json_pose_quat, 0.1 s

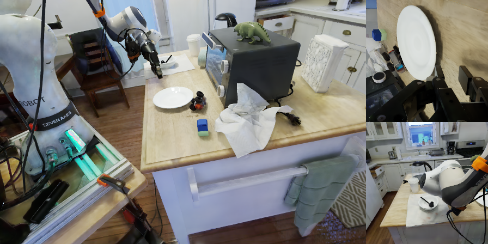R 451 33 61, -29 -76 -57, 22 53 -82, 26. Camera -27 -644 392, 51 61 -61, 69 -71 -12
{"arm": {"position": [0.451, 0.033, 0.061], "rotation": [0.081, -0.166, -0.872, 0.454], "gripper": 0.026}}

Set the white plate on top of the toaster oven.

{"arm": {"position": [0.447, 0.028, 0.070], "rotation": [0.090, -0.172, -0.867, 0.460], "gripper": 0.027}}
